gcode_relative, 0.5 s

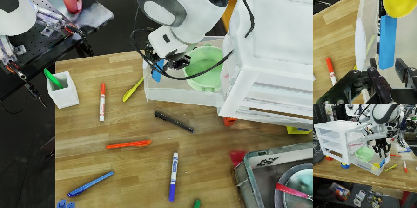R 535 182 110, -34 -7 -94, 79 52 -32, 30. Camera 860 -186 777, -32 35 -88, 73 68 1

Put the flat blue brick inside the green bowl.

G91 G1 X-0.7 Y0.0 Z-17.6 A0.1 B0.1 C-0.1 S30.4
